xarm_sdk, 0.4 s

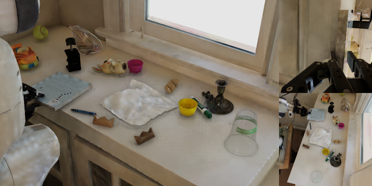R 401 221 13, 93 -12 -35, 35 -2 94, 26. Camera -409 -484 696, 77 33 -54, 40 -92 0
arm.set_servo_cartesian([400.6, 221.4, 13.2, 110.3, 1.2, 83.2])
arm.set_gripper_position(250)

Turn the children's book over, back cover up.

arm.set_servo_cartesian([402.5, 219.7, 4.2, 111.0, 0.0, 82.2])
arm.set_gripper_position(251)
